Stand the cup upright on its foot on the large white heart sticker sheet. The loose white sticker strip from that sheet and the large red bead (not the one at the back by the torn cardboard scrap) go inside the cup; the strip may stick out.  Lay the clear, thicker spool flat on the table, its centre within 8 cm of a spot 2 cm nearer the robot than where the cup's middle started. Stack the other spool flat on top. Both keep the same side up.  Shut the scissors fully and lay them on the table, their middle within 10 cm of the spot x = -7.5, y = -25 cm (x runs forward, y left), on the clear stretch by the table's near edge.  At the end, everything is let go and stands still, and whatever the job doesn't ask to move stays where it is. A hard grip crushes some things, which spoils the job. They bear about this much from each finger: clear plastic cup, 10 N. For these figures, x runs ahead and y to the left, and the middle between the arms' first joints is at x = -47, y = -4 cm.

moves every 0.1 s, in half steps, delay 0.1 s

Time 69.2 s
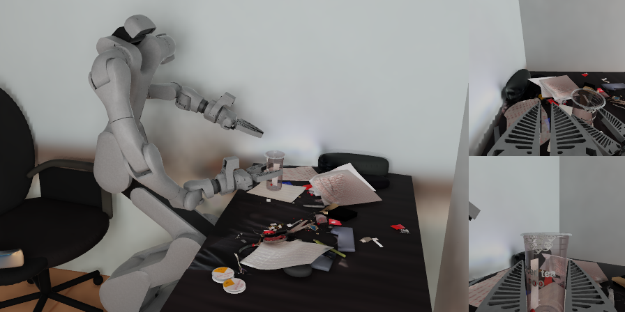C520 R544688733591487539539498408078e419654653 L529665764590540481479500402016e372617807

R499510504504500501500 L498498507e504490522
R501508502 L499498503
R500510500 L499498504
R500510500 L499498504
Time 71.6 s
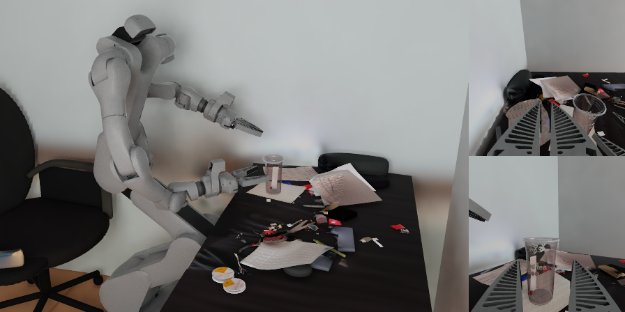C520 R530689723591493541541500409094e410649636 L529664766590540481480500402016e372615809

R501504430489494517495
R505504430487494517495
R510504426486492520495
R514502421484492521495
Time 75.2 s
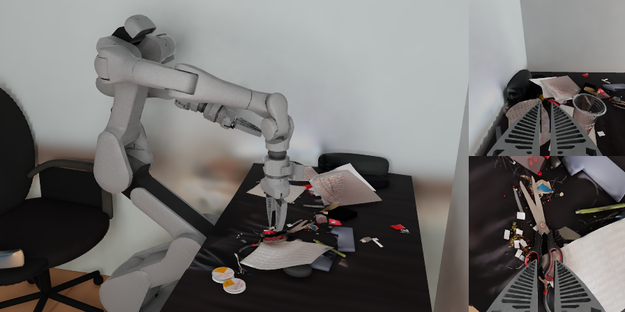C520 R537703636500600502551501414028e465591626 L529664766590540481480500402016e372615809

R511492496497500499495
R504496494498498501495
R502498493498500501495
R506496492497500499495
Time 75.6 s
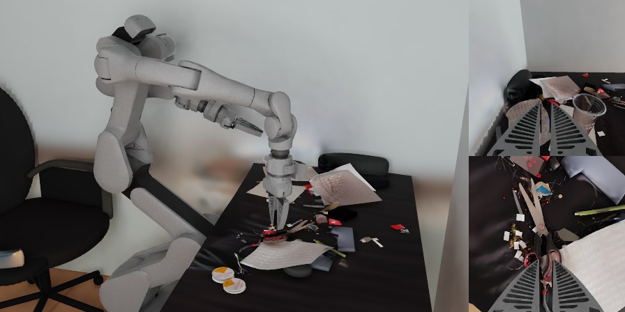C520 R538702636499600501551501414021e467590628 L529664766590540481480500402016e372615809

R504496492497500499495
R502496495
R501496496
R501498496
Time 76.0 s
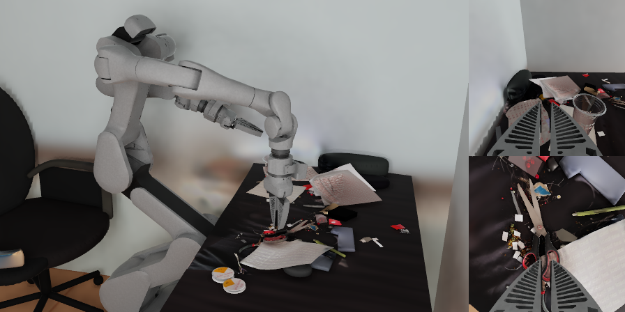C520 R538702636500600501551500414016e467590628 L529664766590540481480500402016e372615809

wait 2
R499510498
R501520497
R499536498
R498544501
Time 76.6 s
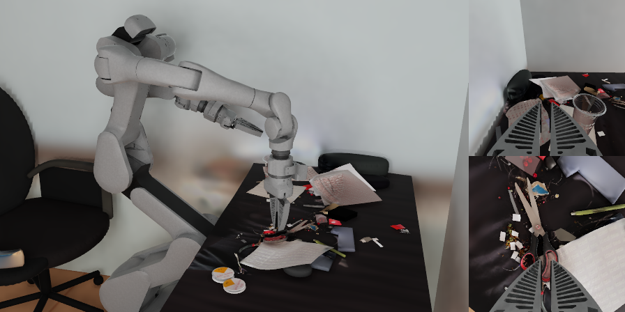C520 R539703635500600500551500414016e467591629 L529664766590540481480500402016e372615809

R496544499
R497540499
R498528501
R497518503
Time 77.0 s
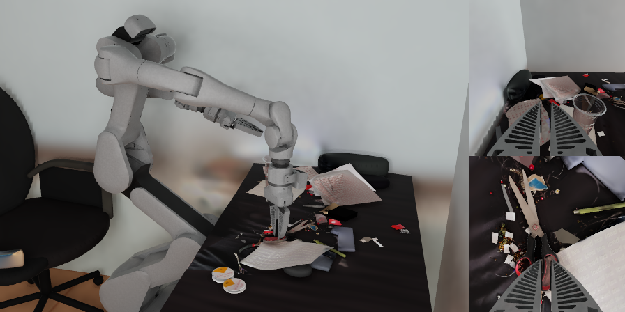C520 R539710635500600500551500414016e467595631 L529664766590540481480500402016e372615809

R498510501500498500495
R498508501500498500495
R498506501500498500493
R497506499500500500494
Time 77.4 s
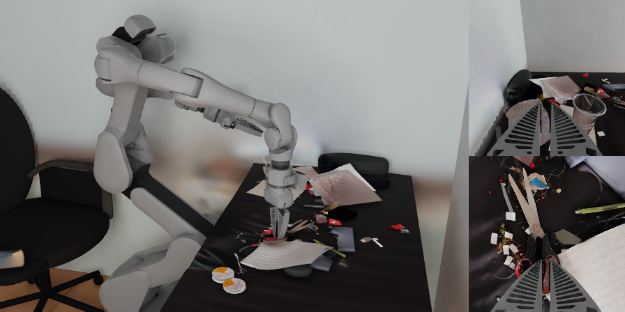C520 R539711635500600500551500414009e467596631 L529664766590540481480500402016e372615809

R497506499500500500495
R497506499500500500495
R497504499500500500495
R498504501
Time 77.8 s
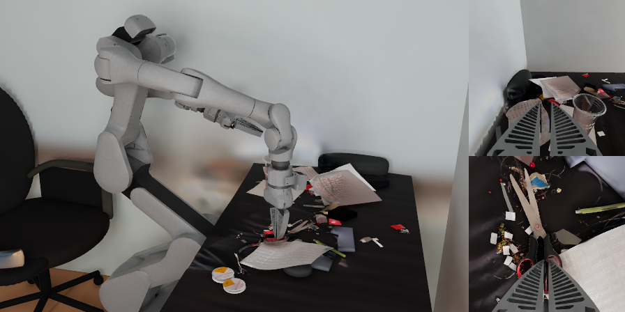C520 R539711635500600500551500414004e467596631 L529664766590540481480500402016e372615809

R498492501500500500505
R498480501
R498456501
R501436502e504448486
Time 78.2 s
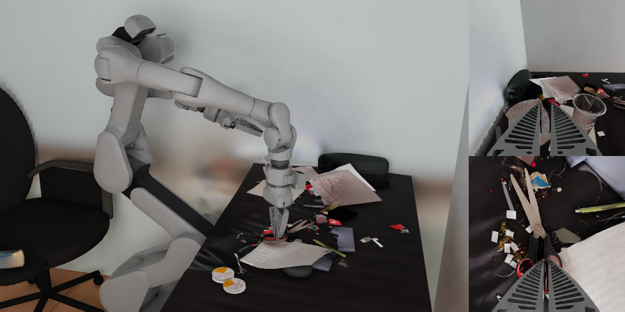C520 R538709635500600500552500414004e467594630 L529664766590540481480500402016e372615809

R503442501e503450490
R508452497
R504474501
R500490500
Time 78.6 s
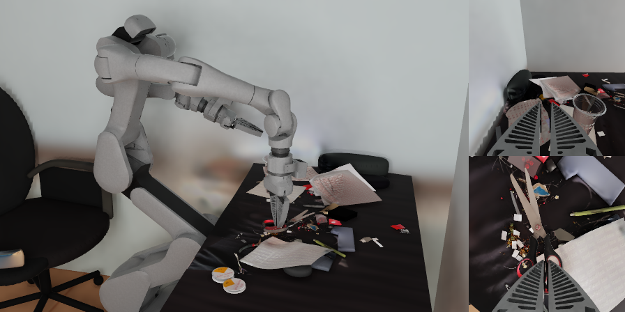C520 R539700635501600500552499414004e467587627 L529664766590540481480500402016e372615809

R497498503
R497498503
R497498503
R497498503
hold
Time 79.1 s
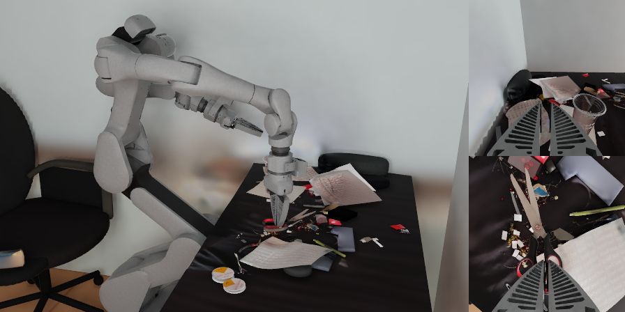C520 R539699635501600500551500414004e467586627 L529664766590540481480500402016e372615809

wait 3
R492500496500496500500
R483500493500492500500
R466500487500484500500
R455500480499476498500
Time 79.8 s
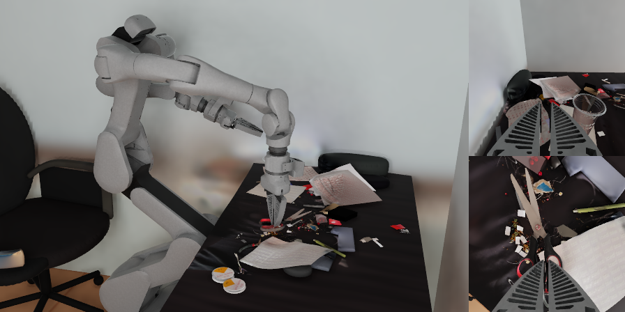C520 R535699635499600500555501416004e465585624 L529664766590540481480500402016e372615809

R445500475499472498500
R440500475499470498500
R456498484501478497500
R457496487501478497500
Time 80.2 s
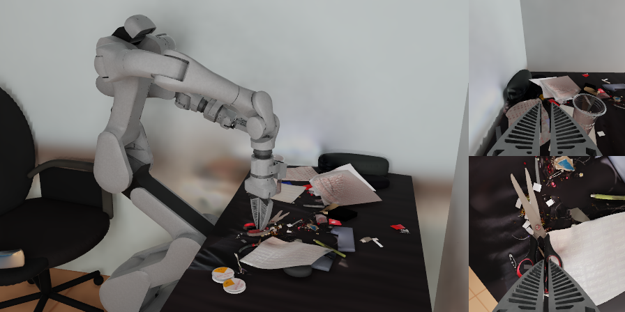C520 R523700630499600499569500428004e456579613 L529664766590540481480500402016e372615809

R445498481501472497500
R456498488502478499500
R458496489502478499500
R448500485501472497500
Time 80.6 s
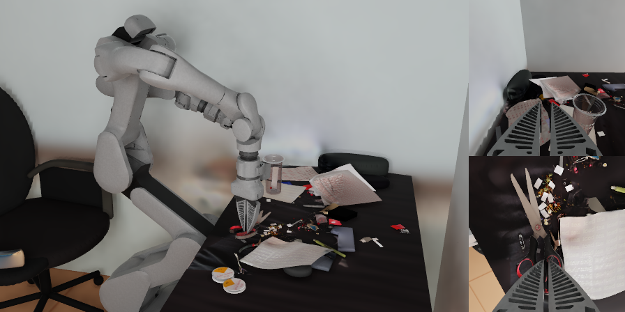C520 R512701626499600500580500440004e447575606 L529664766590540481480500402016e372615809

R456498490501478497500
R461502492501480497500
R457510487502478499500
R470508494502484499500
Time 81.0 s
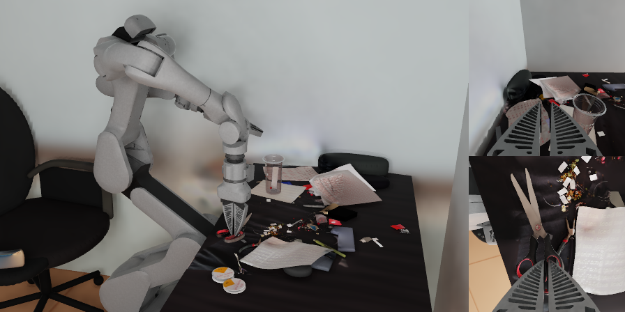C520 R502702623500600499588500453004e438572602 L529664766590540481480500402016e372615809

R487514498501490497500
R486524496502492499500
R484526497500492500500
R489526500e490522495
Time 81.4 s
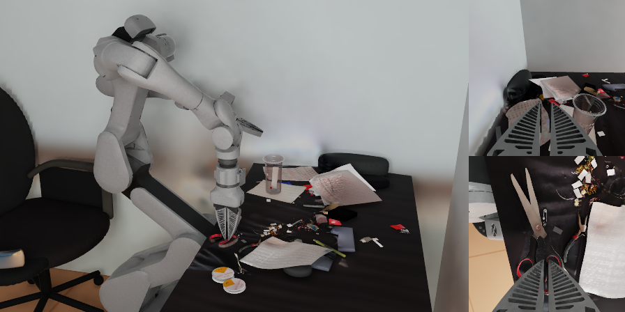C520 R497705622500600500591500459004e434572600 L529664766590540481480500402016e372615809

R494524502e492524496
R489522500
R493518498
R501514497
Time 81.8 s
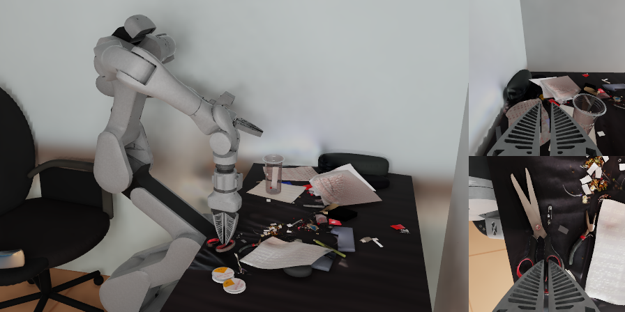C520 R496709622499600500592500460004e433575599 L529664766590540481480500402016e372615809

R504510499
R504510501
R504512501
R504512501
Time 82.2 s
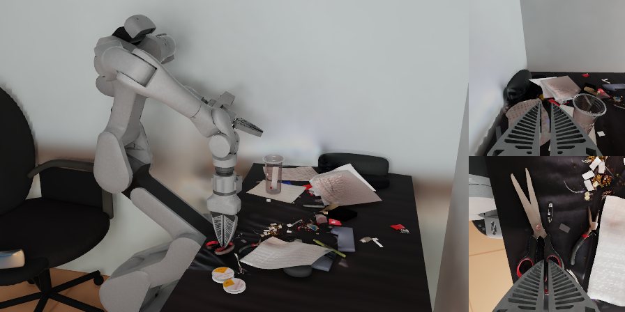C520 R495711622499600500592501460004e433577599 L529664766590540481480500402016e372615809

R504506501
R507502502
R507502502
R507502502
R504502501
R504502501
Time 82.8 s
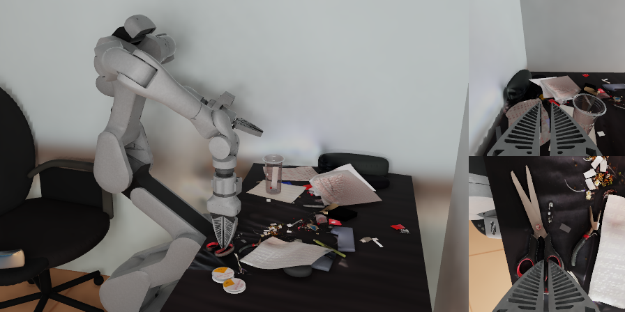C520 R495712622499600500592500460004e433577599 L529664766590540481480500402016e372615809

hold
hold
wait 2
R500500500500500500514
R500500500500500500511
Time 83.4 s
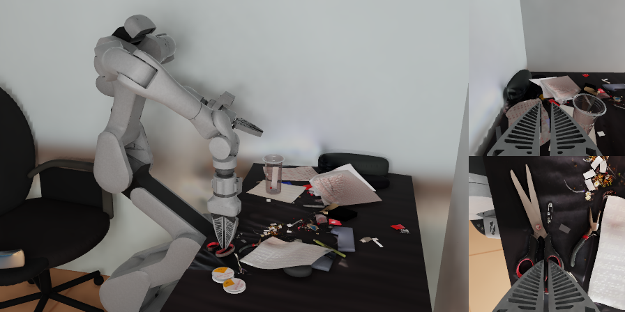C520 R496712622500600500592500461006e433577599 L529664766590540481480500402016e372615809

R500500500500500500507
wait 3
R500492500
R500486500
R499476504
